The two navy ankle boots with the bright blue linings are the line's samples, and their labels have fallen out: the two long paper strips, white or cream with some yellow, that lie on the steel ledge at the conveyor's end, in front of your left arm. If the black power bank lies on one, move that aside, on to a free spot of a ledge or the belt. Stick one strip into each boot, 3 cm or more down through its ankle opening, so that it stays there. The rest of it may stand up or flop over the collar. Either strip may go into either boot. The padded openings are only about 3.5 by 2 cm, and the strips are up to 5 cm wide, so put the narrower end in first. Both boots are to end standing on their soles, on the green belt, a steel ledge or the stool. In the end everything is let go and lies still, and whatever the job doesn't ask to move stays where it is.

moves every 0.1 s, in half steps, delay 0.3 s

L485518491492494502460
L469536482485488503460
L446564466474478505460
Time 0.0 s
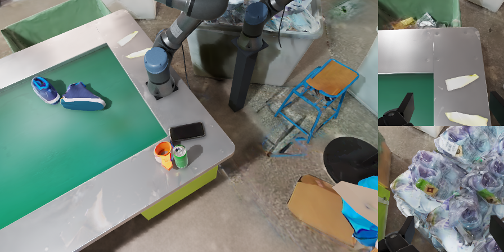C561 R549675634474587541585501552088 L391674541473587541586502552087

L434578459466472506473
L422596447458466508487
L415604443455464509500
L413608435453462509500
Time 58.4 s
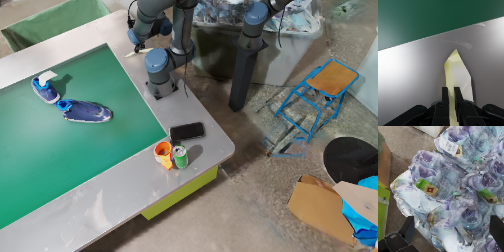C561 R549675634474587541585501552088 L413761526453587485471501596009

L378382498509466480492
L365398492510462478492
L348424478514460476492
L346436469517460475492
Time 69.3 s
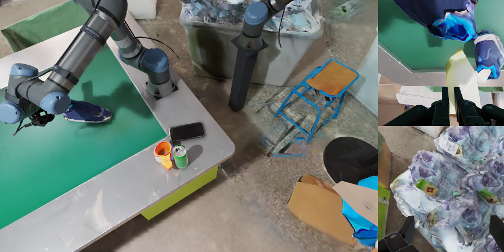C561 R549675634474587541585501552088 L340721421489565575404512475008

L498542515
L504538500
L506536497
L508536498
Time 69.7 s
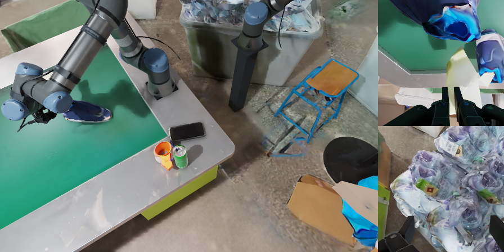C561 R549675634474587541585501552088 L339728426489565575404512475008

L507536500
L505536503
L507536504
L507536504
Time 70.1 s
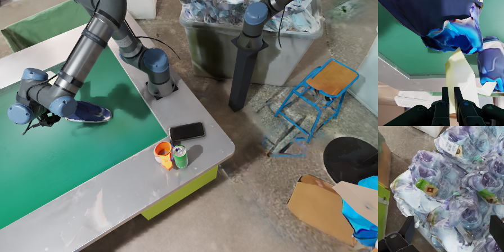C561 R549675634474587541585501552088 L340734426489565575404512475008

L507536504
L505536503
L505536503
L504530500
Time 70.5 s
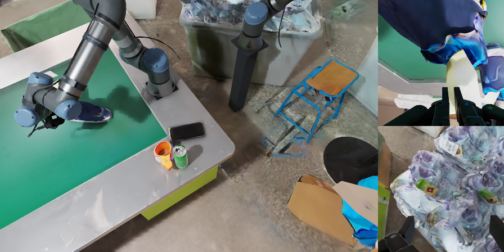C561 R549675634474587541585501552088 L341741426489565575404512475008

L504526498
L504520498
L504516498
L503508499
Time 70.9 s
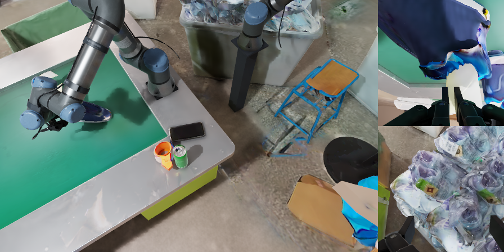C561 R549675634474587541585501552088 L341745427489565575404512475008

L503504499
hold
hold
hold
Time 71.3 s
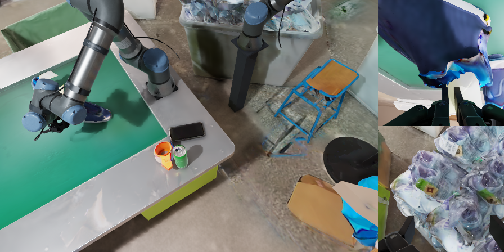C561 R549675634474587541585501552088 L342747426489565575404512475008

hold
L501500498500502500514
L500498496500502500514
L501486482500502500514
L503474472500500500505
L507460453
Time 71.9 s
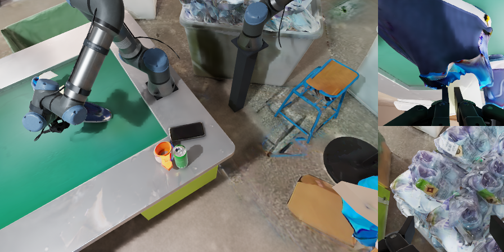C561 R549675634474587541585501552088 L342747426489565575404512476017

L509452445
L508452444
L506456450
L504470465
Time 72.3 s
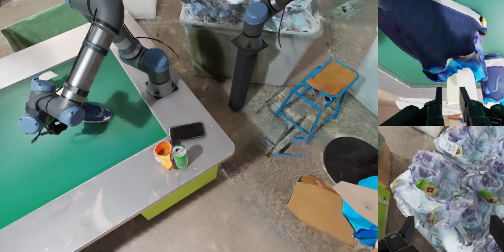C561 R549675634474587541585501552088 L343741419489565575404512476022

L503478476
L502492489
L500496496
hold
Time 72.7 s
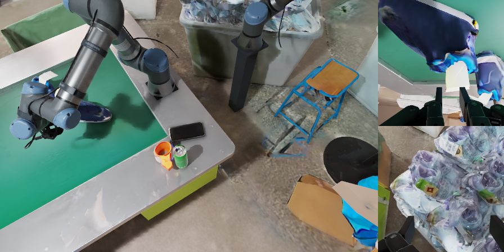C561 R549675634474587541585501552088 L344735412489565575404512476022

hold
hold
hold
hold
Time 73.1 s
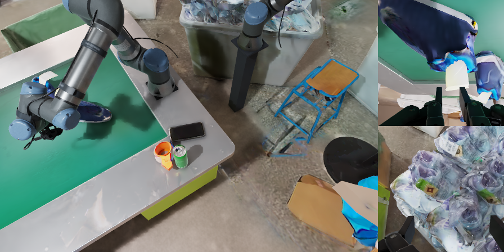C561 R549675634474587541585501552088 L344734411489565575404512476022

hold
hold
hold
hold
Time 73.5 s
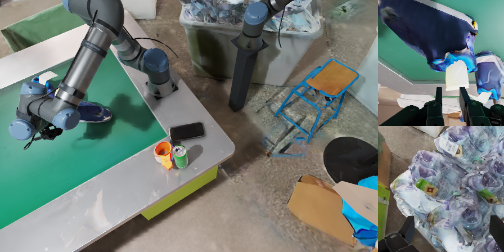C561 R549675634474587541585501552088 L344734411489565575404512476022

hold
hold
hold
hold
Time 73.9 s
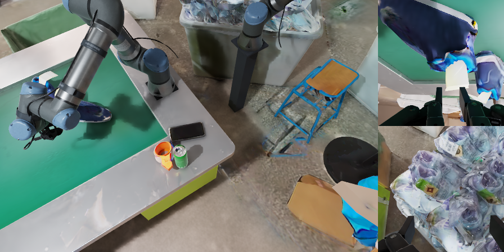C561 R549675634474587541585501552088 L344734411489565575404512476022

done
